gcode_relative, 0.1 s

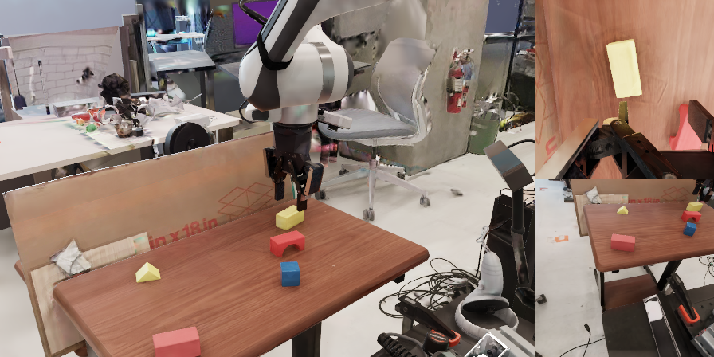R 645 -112 72, 3 -1 -100, -100 -6 -3, 60. Camera -55 485 484, 74 -57 -37, -61 -79 0

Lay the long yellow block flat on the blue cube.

G91 G1 X4.0 Y-3.2 Z0.1 A0.0 B0.0 C0.7 S60.2
